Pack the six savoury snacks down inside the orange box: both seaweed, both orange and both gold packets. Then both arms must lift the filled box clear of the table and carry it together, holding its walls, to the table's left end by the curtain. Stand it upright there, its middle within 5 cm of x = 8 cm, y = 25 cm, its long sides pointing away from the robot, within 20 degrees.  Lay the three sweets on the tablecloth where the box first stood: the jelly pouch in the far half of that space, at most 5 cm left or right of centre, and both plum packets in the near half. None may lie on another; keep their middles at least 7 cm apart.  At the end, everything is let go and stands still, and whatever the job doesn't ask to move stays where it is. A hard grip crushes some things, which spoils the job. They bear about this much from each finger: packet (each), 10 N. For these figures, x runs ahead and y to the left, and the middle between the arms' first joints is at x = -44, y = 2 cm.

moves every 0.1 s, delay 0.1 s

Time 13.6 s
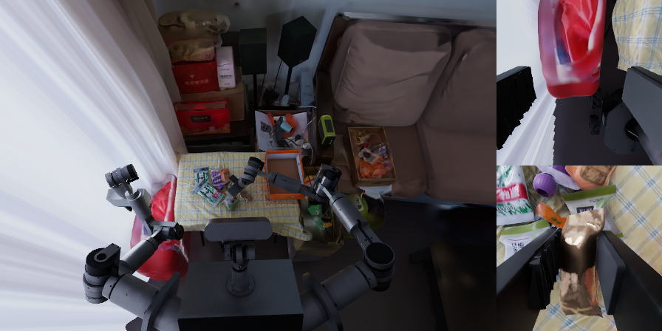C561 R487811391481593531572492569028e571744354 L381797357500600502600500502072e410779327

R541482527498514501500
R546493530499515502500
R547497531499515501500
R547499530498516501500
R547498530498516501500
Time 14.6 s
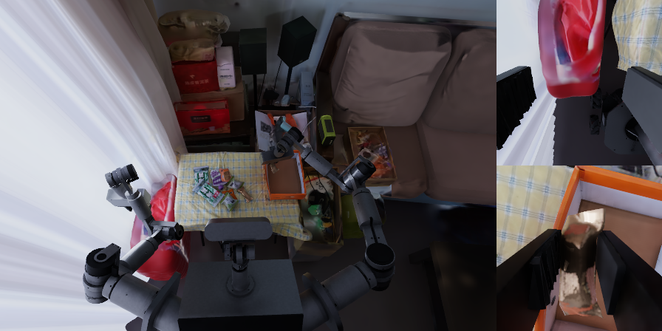C561 R533804423494595532598499521028e595737360 L381797357500600502600500502072e410779327

R536499522499512501500
R526499516499509501500
R513499508499504500500
R503500502
hold
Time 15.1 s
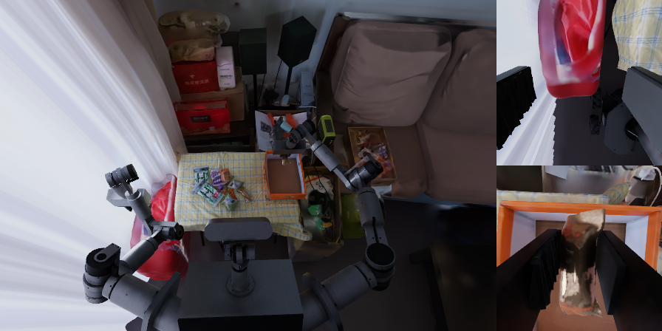C561 R547804432499595530600500504028e599736361 L381797357500600502600500502072e410779327

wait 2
R500510501
R500521500
R500532499
R500539499
R500538498
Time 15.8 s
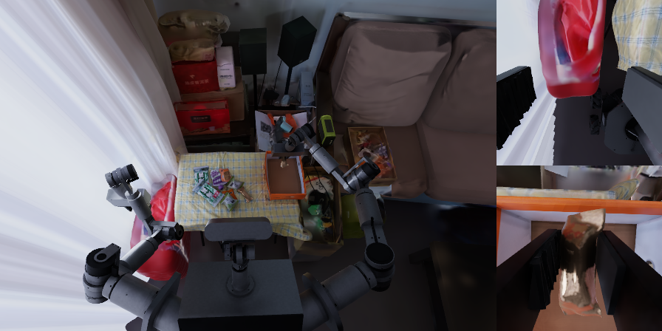C561 R546813433498595531600501504028e598739360 L381797357500600502600500502072e410779327

R500534498500500500500
R500525499
R501517499
R500508499500500500514
R500502499500500500509
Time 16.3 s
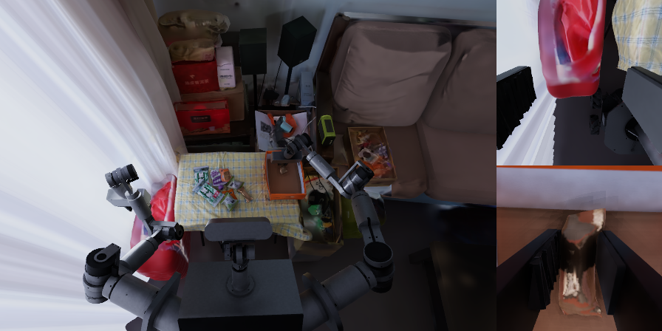C561 R546826432498595531600501504033e596745358 L381797357500600502600500502072e410779327

hold
hold
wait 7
R500488500
R500476500
R500461502
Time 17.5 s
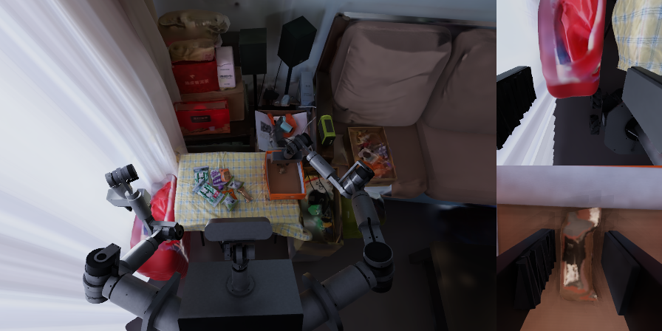C561 R546824432498595530600500505038e597744358 L381797357500600502600500502072e410779327

R500452501
R489456493500497500500
R479463485500494500500
R467480476499492500500
R461494471498490500500
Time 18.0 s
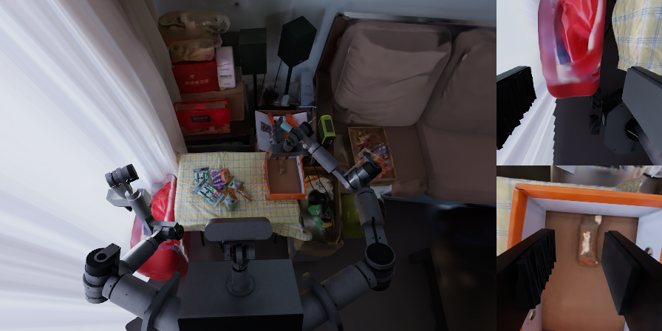C561 R541803427497595530600500510038e598737360 L381797357500600502600500502072e410779327

R459501467498488499500
R459501467498488499500
R459504466498489499505
R460507466498489499505
R462510465498489500500
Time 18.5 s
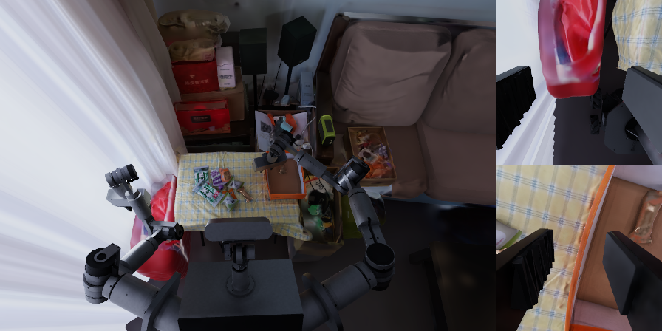C561 R520804409492597525595500530042e589739360 L381797357500600502600500502072e410779327

R464513464498489500500
R464515464498489499500
R463515464498490499500
R470516471498492499500
R477518479498493500500
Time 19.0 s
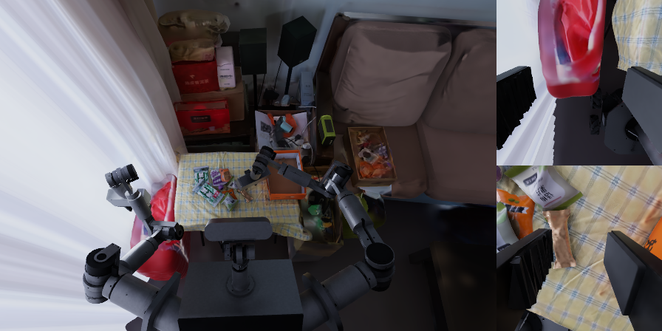C561 R501811390489597520588500548042e578743356 L381797357500600502600500502072e410779327

R487517491499496500500
R495515499
R499508501
R500502500
R500500500
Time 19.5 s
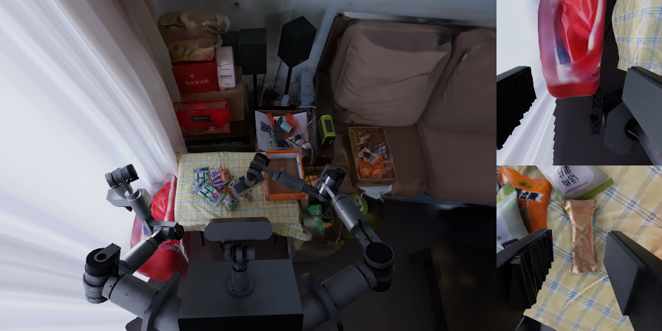C561 R497818387489598518586500552042e574746354 L381797357500600502600500502072e410779327

hold
R502509501500496500500
R503517503500492500500
R502524503499495500500
R499526504
R498520502
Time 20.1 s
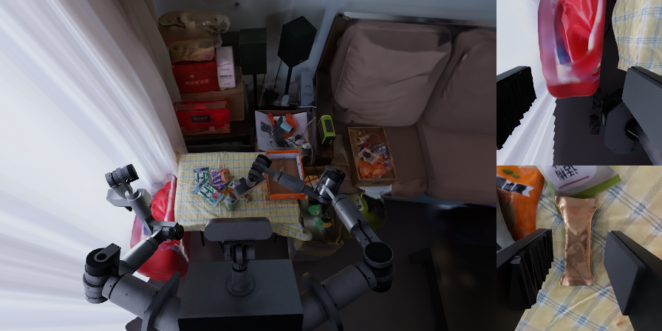C561 R497825388487598517582501558042e574748353 L381797357500600502600500502072e410779327

R499513501
R499506501
hold
hold
hold
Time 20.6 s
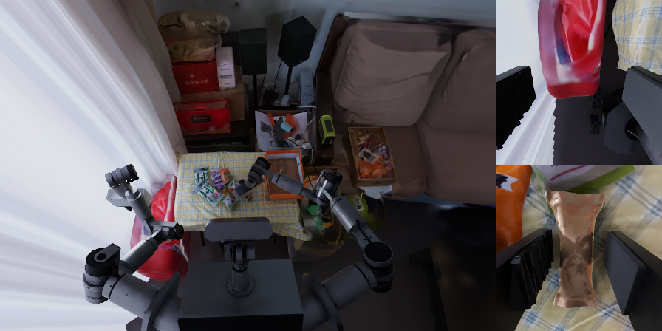C561 R497830389488598517582500558042e573750352 L381797357500600502600500502072e410779327

R500500499500500500477
R500500500500500500477
R500500500500500500491
hold
hold
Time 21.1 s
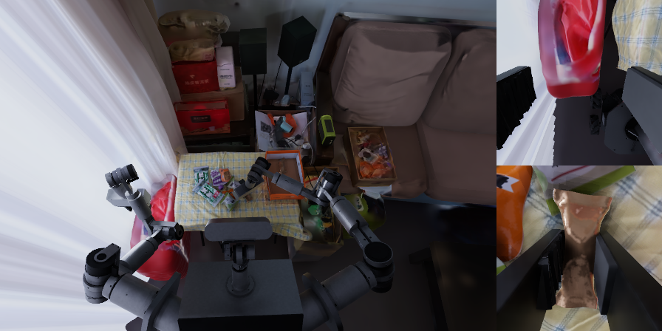C561 R497830389488598517582500558022e573750352 L381797357500600502600500502072e410779327

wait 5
R500488500
R500476500
R500463502
R502455503
R512456511501504500500
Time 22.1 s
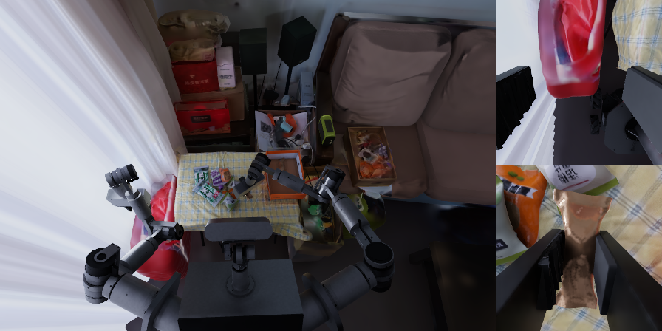C561 R497819388488598516581500558022e574746354 L381797357500600502600500502072e410779327

R521460518501507500500
R531474525500510500500
R538486529500512500500
R543494531500513500500
R543497531501513500500
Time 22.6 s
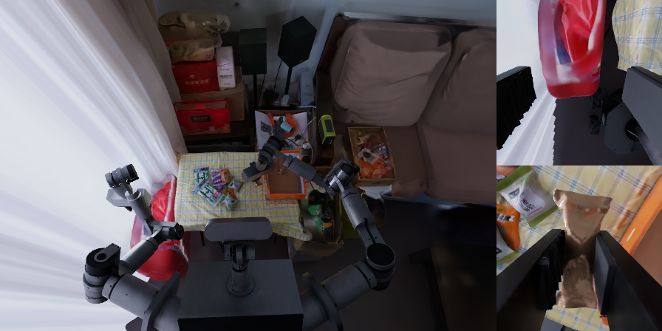C561 R511804400491598519590500544022e583739359 L381797357500600502600500502072e410779327

R544498531500513500500
R544498531500513500500
R544498531500513500500
R543498531500513500500
R542498530500512500500
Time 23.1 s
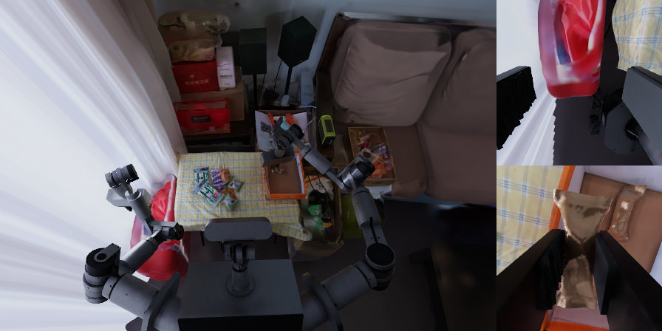C561 R534804417496598520598500521022e594736361 L381797357500600502600500502072e410779327

R540498528500512500500
R531498522500509500500
R523498517500507500500
R511499508500504500500
R502500502
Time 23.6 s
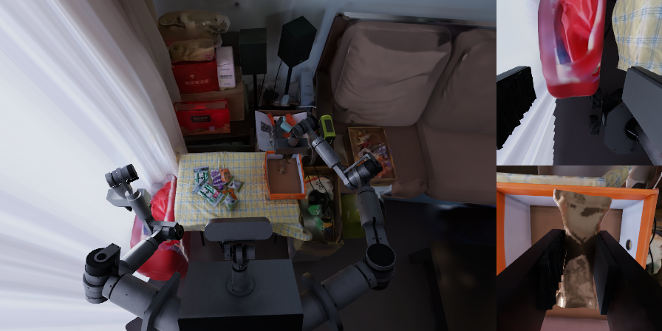C561 R550803429499598520600500504022e598734361 L381797357500600502600500502072e410779327

hold
hold
R500511500
R500523500
R500534499
R500541499
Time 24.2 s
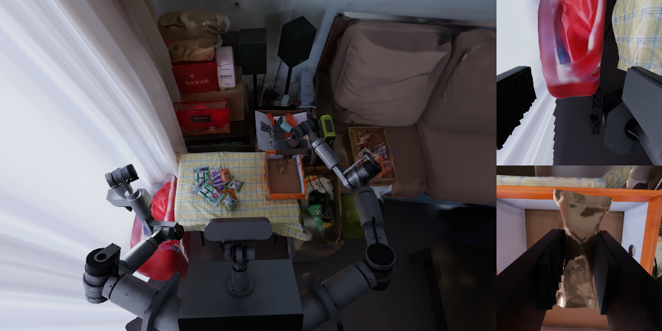C561 R550808430499598521600501504022e597736361 L381797357500600502600500502072e410779327

R501541498500499500500
R501538498
R501528499
R500519499
R499508500500500500509
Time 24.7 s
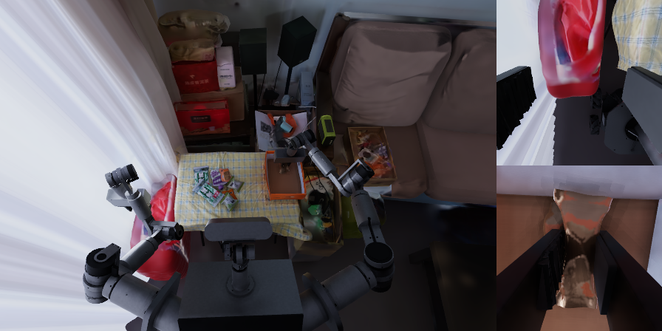C561 R550826430498598521600501505022e595743359 L381797357500600502600500502072e410779327

R500503499500500500509
R501503500
R499503499
R499502499
R500502499
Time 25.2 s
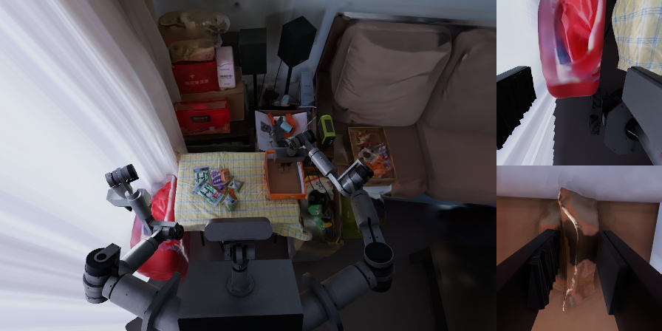C561 R550826431499598522600500505029e595743359 L381797357500600502600500502072e410779327

R500502499
R500502499
R500502499
R499502499
R499502499
R500502499
R500502499
R499502499
R500502499
R500502499
R499502499
R500502499
R500502499
R500488499
R499474499
R499458500
R499447501
R484455492502495500500
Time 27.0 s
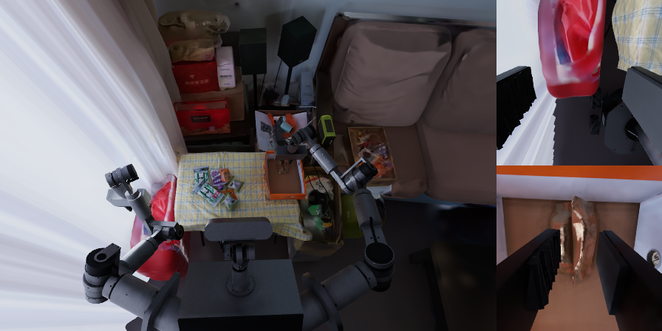C561 R550815429499598521600500505030e597740360 L381797357500600502600500502072e410779327

R469467482504491500500
R458484474506487500500
R453496471506485501500
R452501469506485500500
R452500469506485500500
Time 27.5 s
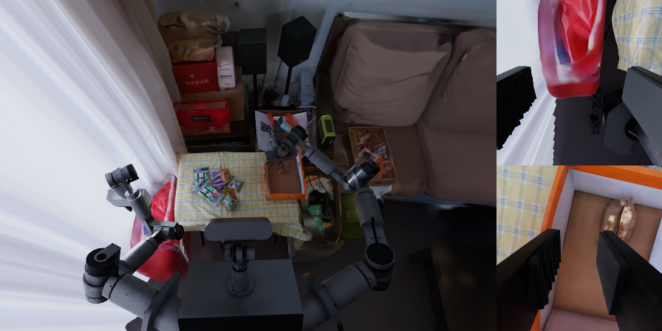C561 R532803418493596529597500524030e597738360 L381797357500600502600500502072e410779327

R452501467506485500536
R453503466506486500536
R455507464506485501512
R457510462506485501500
R459512461505486500500
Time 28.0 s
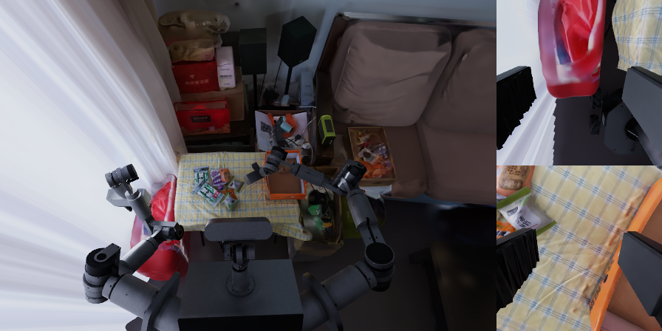C561 R508805399483592537587496549067e589742358 L381797357500600502600500502072e410779327

R459512460505486500500
R459512460506486500500
R459513459506485500500
R463514466505487500500
R468515473504490500500
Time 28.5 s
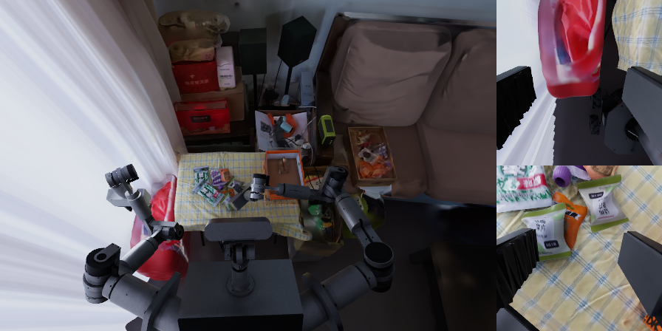C561 R487811379473587541571490569067e579748354 L381797357500600502600500502072e410779327

R480515488502494500500
R491516501
R498509504
R500503500
hold
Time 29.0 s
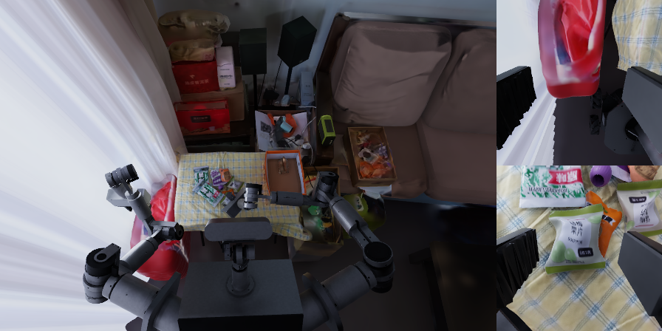C561 R480817375470586541566488574067e573752351 L381797357500600502600500502072e410779327

hold
R495509503500498500500
R490518505500497501500
R492522507
R493522508
R495516506
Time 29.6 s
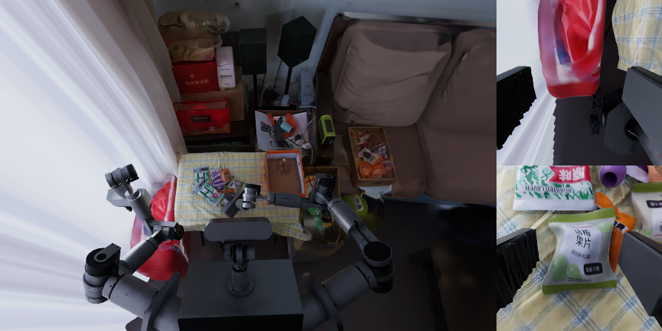C561 R476824377468586540564489576067e572754349 L381797357500600502600500502072e410779327

R497510504
R499504502
hold
hold
hold
